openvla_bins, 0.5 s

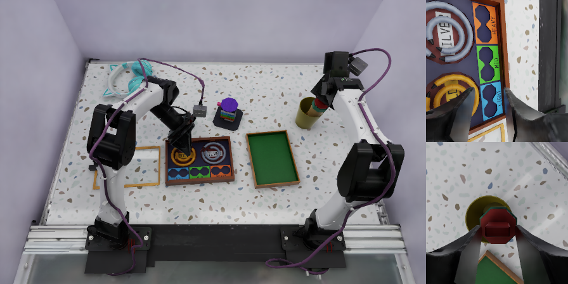R 384 -151 976, 42 -16 89, 73 64 -23, 45. L -79 23 976, 68 65 33, -1 46 -89, 36. Camera 964, 1 -48 -88

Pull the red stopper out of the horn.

128 128 128 128 128 129 0 153 115 115 77 87 100 148
